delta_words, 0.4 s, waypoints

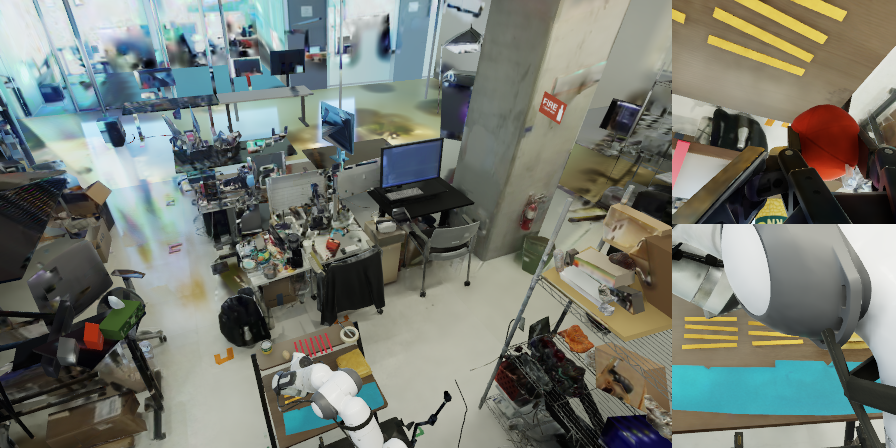R -259 1856 1182, -34 88 33, -70 0 -71, 41. Camera 2040, 0 57 82, 100 0 0

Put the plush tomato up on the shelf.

R left 88 up 18 away 102 cw 8 tipright 1 close 40
